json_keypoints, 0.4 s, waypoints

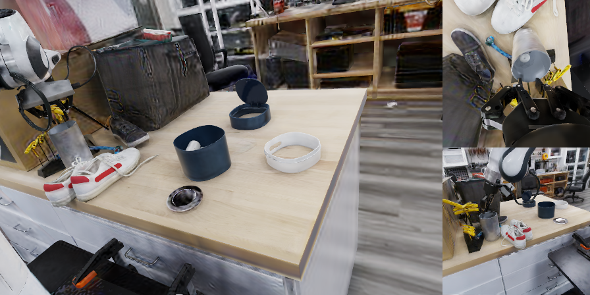R 457 518 177, 25 39 -89, -84 54 0, 36. Camera -24 -415 431, 72 52 -47, 48 -85 -21
{"arm": {"points": [427.4, 471.1, 283.9, 480.7, 502.5, 177.3, 433.2, 532.7, 177.3]}}

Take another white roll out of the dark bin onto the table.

{"arm": {"points": [430.9, 420.6, 322.0, 482.5, 451.0, 214.2, 434.5, 480.9, 214.5]}}
